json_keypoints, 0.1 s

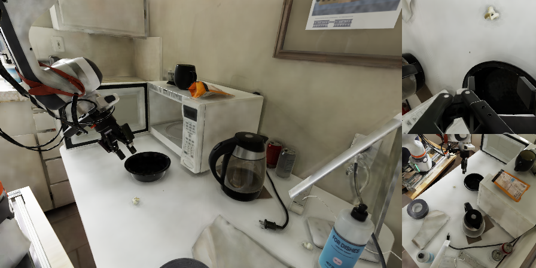R 369 108 131, 32 -49 -81, -34 74 -58, 56. Camera 69 -478 483, 70 60 -39, 67 -74 7
{"arm": {"points": [330.7, 166.1, 228.9, 381.7, 79.3, 153.3, 355.8, 135.9, 109.2]}}

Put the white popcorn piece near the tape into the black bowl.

{"arm": {"points": [338.7, 129.4, 236.7, 369.8, 47.6, 146.3, 353.4, 113.4, 112.8]}}
